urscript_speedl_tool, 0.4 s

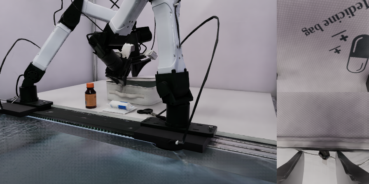R -72 137 951, 33 50 80, 87 16 -46, 28. L -33 130 1067, 18 98 10, 43 1 -90, 85. Camera 237, 0 19 98, 100 0 0

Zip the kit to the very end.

speedl(in_tool([-0.001, 0.001, 0.001, 0.00, 0.00, -0.01]), a=5) # right
rq_move(172) # right
speedl(in_tool([0.000, 0.000, 0.000, 0.00, 0.00, 0.00]), a=5) # left
rq_move(1) # left
